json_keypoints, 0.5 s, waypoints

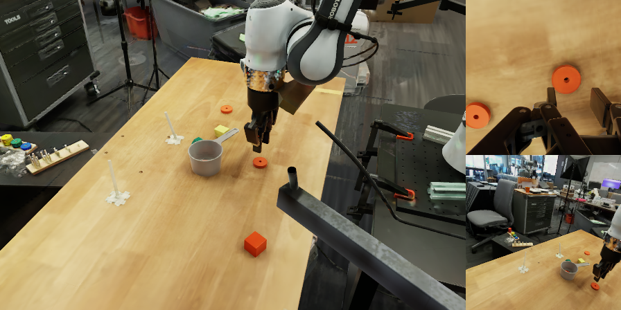R 480 71 67, 0 0 -100, 16 99 0, 41. Camera 280 808 639, 27 -73 -62, -94 -35 0
{"arm": {"points": [480.3, 71.4, 187.5, 474.8, 41.2, 67.6, 484.7, 101.1, 67.4]}}

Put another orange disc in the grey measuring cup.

{"arm": {"points": [478.7, 71.8, 133.6, 471.9, 34.4, 13.6, 484.3, 109.3, 13.6]}}
